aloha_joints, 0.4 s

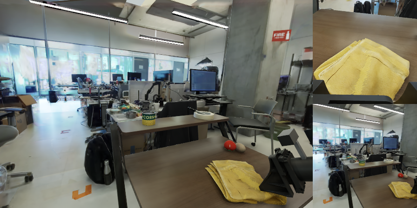R joints -4 142 77 32 -17 -10, 561 4 31, 82 24 -53, 27 -96 -2, 44. Camera 361 471 342, 90 -40 -18, -40 -92 3
[-0.070, 2.483, 1.335, 0.562, -0.300, -0.172, 0.60]

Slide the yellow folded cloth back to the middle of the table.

[-0.214, 2.488, 1.362, 0.435, -0.374, -0.277, 0.59]
